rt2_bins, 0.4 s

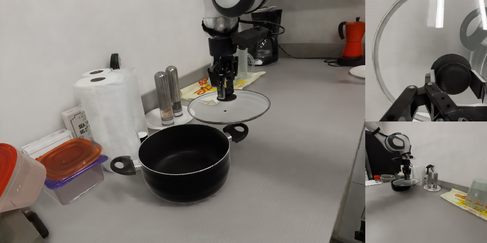R 600 -1 185, -3 -1 -100, -1 100 -1, 46. Camera 249 595 442, 60 -67 -44, -78 -62 -12

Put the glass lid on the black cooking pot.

0 131 165 127 128 128 129 237
